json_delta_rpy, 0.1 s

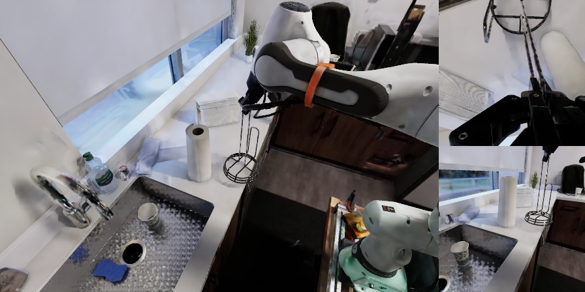R 561 -138 371, 28 -9 -96, 28 96 -1, 5. Camera 375 446 805, 31 -63 -71, -89 -45 0

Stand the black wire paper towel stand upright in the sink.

{"arm": {"position": {"x": -3.8, "y": 24.0, "z": -0.3}, "rotation": {"roll": 0.3, "pitch": 0.2, "yaw": 1.3}, "grip": 0.00}}
